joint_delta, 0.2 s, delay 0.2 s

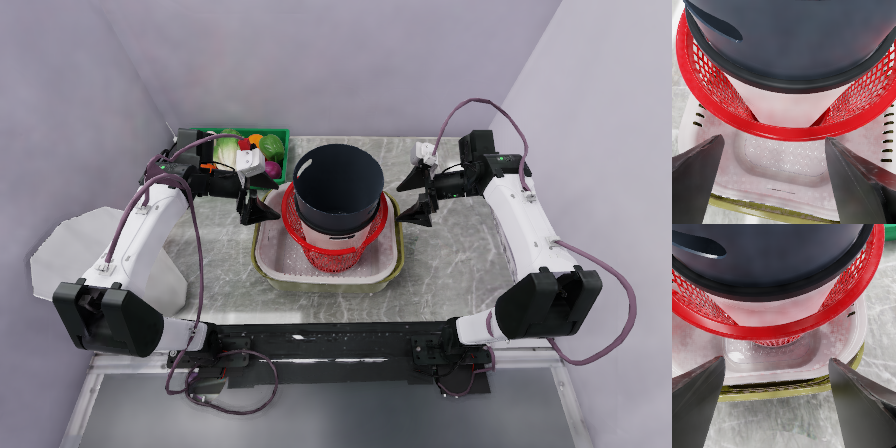R joints 1 84 81 -65 -64 -66, 289 -162 273, 13 91 -40, 99 -14 2, 85. L joints -9 81 77 -49 63 50, 291 129 282, 14 -92 -36, -99 -15 0, 82. Camera -124 7 864, 51 -3 -86, -2 -100 2

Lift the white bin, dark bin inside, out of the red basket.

R516491495524470542501 L489486483508507483501
